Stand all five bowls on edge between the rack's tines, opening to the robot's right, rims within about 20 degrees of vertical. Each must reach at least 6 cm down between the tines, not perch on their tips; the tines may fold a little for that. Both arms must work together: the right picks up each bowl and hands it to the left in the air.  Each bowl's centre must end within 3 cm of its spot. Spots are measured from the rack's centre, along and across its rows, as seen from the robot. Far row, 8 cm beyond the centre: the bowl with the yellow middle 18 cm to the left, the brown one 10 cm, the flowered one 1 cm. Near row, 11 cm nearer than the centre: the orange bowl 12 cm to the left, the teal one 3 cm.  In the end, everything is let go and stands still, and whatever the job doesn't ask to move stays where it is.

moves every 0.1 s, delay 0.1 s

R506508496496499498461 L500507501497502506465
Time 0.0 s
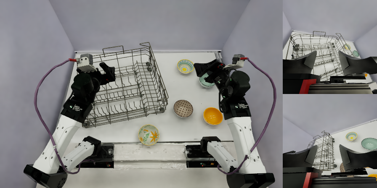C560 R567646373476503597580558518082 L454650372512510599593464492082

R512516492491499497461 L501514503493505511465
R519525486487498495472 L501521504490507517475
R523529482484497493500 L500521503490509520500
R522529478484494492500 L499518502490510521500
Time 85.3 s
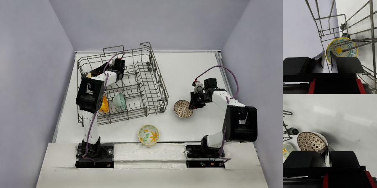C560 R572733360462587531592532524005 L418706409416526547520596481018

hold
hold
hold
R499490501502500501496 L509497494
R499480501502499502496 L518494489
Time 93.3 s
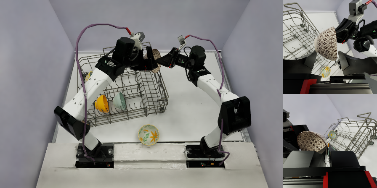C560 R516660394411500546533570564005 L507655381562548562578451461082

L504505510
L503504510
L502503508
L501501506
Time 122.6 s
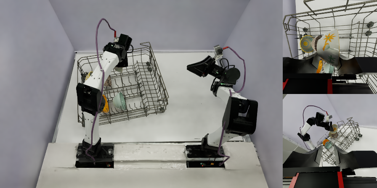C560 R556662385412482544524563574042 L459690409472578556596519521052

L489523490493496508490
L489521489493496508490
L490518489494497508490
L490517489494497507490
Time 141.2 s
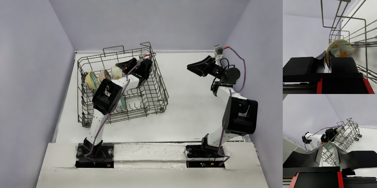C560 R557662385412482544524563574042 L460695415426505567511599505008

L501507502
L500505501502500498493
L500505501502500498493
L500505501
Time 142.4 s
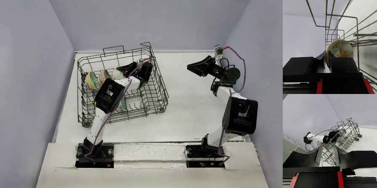C560 R557662385412482544524563574042 L460703415425507566512599504008

L501495502
L501495502
L501494502
L501495502
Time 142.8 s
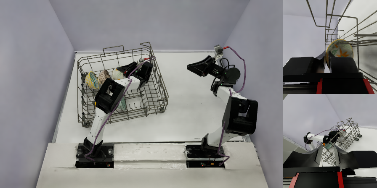C560 R557662385412482544524563574042 L460702415425507566513599504008

L500497501
hold
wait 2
L499500500500500500520
L499500500500500500520
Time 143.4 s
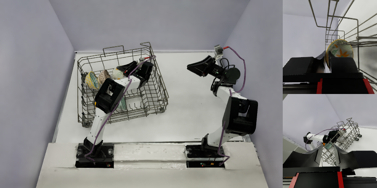C560 R557662385412482544524563574042 L460701415425507566514599505009

L499500500500500500518
hold
hold
hold
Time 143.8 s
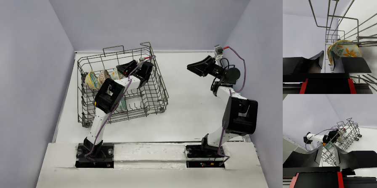C560 R557662385412482544524563574042 L460701415425507566513599505027

hold
L500500500500502497500
L500499500500504494500
L500500499500505490500
L501498499500507486500
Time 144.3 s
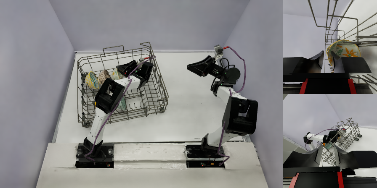C560 R557662385412482544524563574042 L460702415426507566514599505027

L501496498500507482506
L502496498500506479506
L503498498500505477507
L504500497500504476500
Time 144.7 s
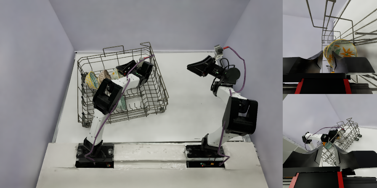C560 R557662385412482544524563574042 L461703415430517570527596503033

L503502496499504476500
L503502495499504476500
L503500496500504476505
L502498497501503476505
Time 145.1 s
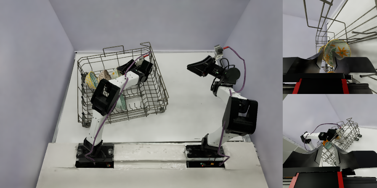C560 R557662385412482544524563574042 L462705414437530572544590501036

L502498498501502477506
L502499497501502478500
L501501497500501484500
L500500496499501489500
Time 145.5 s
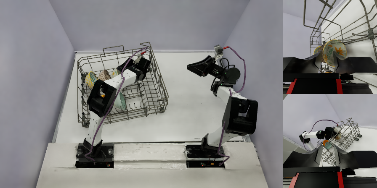C560 R557662385412482544524563574042 L463705414444539574558581501041

L498500496499501493500
L498499496499500495500
L497498496499500495500
L496497496500500496500
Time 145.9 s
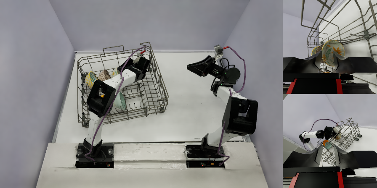C560 R557662385412482544524563574042 L464705414448542574563577501042

L496496497500500496500
L497497497
L499501498
L500505498
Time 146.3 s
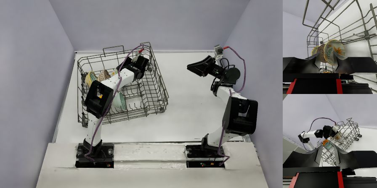C560 R557662385412482544524563574042 L463703414449544574566575502042

L500506498
L500504499
L501503500
L501502501
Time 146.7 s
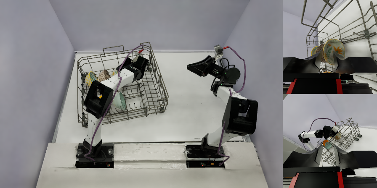C560 R557662385412482544524563574042 L463704413449544574567574501042

L501502501
L501502501
L501502501
hold
L503498501500500497500
L505494502500501493500
L510481503501501486500
L514467505503501479500
L515447506504499474500
L511434504504498472500
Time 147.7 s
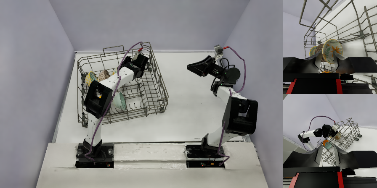C560 R557662385412482544524563574042 L466702414455550574574567500042

L501435490503496474500
L492446476501496477500
L486461462498496481500
L486467458499496482500
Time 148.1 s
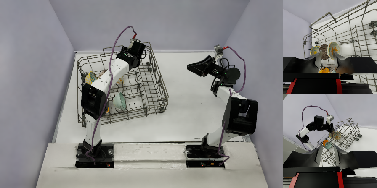C560 R557662385412482544524563574042 L466685413464557574587548505042

L486472457499496483500
L485479455499496484500
L484485455498496485500
L484489455498495486500
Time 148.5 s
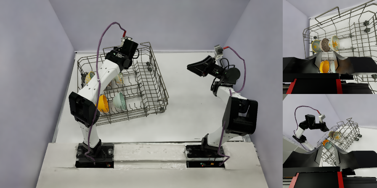C560 R557662385412482544524563574042 L462676400471562573594534508042

L485491455498495486500
L486493455498495486500
L486496454498495486500
L486499454498495486500
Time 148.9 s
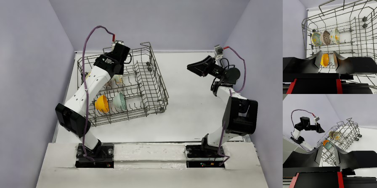C560 R557662385412482544524563574042 L457672387475566571597523513042

L491500468498496489500
L492502471498497490500
L494504475498497491500
L494509474497497492500
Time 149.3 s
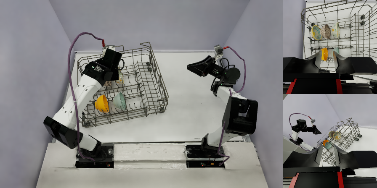C560 R557662385412482544524563574042 L453671376479569570598513516042

L495504480498498494500
L496502484499498494500
L497503486499498495500
L497506486498498495500
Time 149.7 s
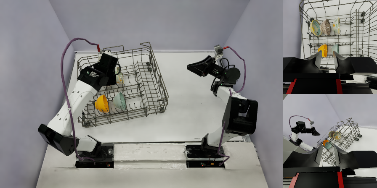C560 R557662385412482544524563574042 L451672370482570569598507519042

L497504487498499496500
L498503489499499496500
L497503490499499496500
L497504490499499496500
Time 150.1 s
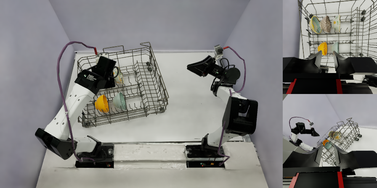C560 R557662385412482544524563574042 L450673367483572568598505520042

L497504490499499497500
L499503493
L500502496
L501502498
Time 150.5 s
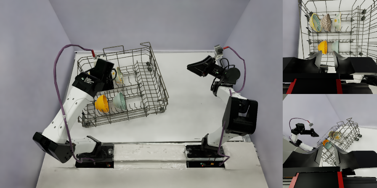C560 R557662385412482544524563574042 L449673364484572567598502521042

L501502499
L501502499
L501502499
L501502499
L501502499
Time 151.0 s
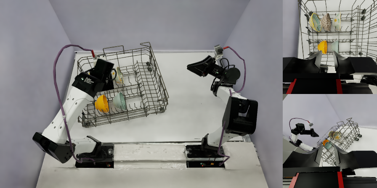C560 R557662385412482544524563574042 L449674363484572567598502521042

hold
hold
hold
hold
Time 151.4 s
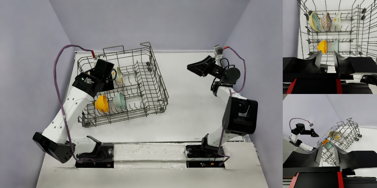C560 R557662385412482544524563574042 L450674363484573567598502521042

hold
hold
hold
hold
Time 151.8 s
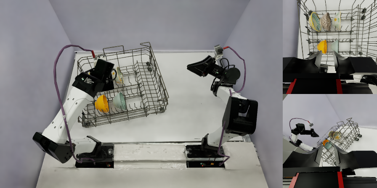C560 R557662385412482544524563574042 L450674363484573567598502521042

hold
hold
hold
hold
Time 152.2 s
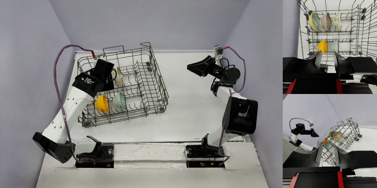C560 R557662385412482544524563574042 L450674363484573567598502521042

hold
hold
hold
hold
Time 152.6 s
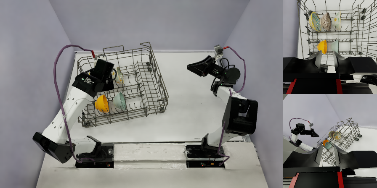C560 R557662385412482544524563574042 L450674363484573567598502521042

done
